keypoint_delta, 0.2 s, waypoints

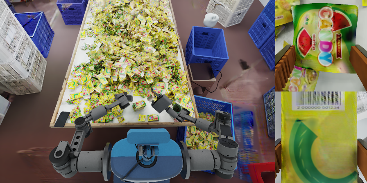R 102 1002 614, -75 -40 52, -57 79 -22, 55. L -101 1185 678, 7 90 43, 99 -2 -11, 47. Camera 1238, 0 84 54, 100 0 0

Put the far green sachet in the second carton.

R500500500497503499502496501 L490459488522485506533499507
